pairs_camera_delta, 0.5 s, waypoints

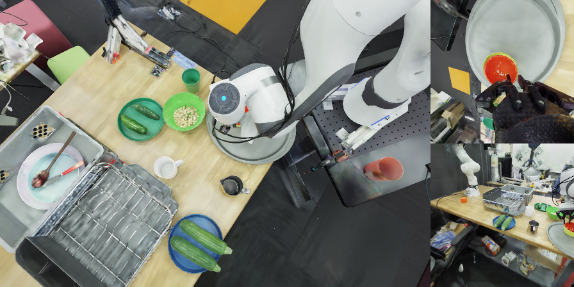R 63 -90 832, 14 3 99, -45 89 3, 27. Camera 854, 0 -28 -96

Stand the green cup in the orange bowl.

position x=-52 y=-68 z=-54 rotation rx=-4.0 ry=-9.1 rz=-32.1 grip=+11
